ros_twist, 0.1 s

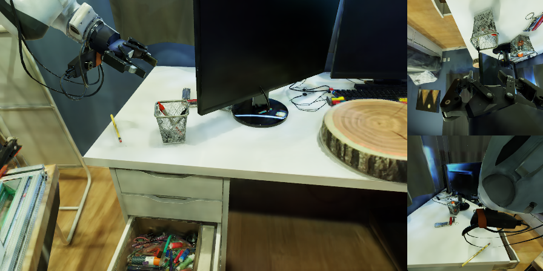R 396 -363 230, -42 -76 -49, 87 -49 1, 77. Camera -317 -314 492, 79 -21 -57, -27 -96 -1

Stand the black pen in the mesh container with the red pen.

twist: {linear: {x: -0.002, y: -0.005, z: -0.002}, angular: {x: 0.00, y: 0.00, z: 0.00}}
gripper: {position: 0.088}
